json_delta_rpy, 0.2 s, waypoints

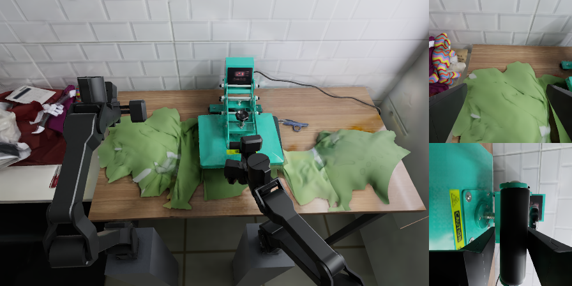R 271 -153 182, 95 14 -28, 28 0 96, 31. L 353 229 293, 78 0 -63, 0 -100 1, 86. Camera -182 -36 895, 55 -3 -83, -4 -100 0

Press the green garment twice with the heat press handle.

{"right": {"position": {"x": 0.2, "y": 0.1, "z": 17.7}, "rotation": {"roll": 0.1, "pitch": 0.4, "yaw": 0.1}}, "left": {"position": {"x": 0.0, "y": 0.2, "z": 0.0}}}
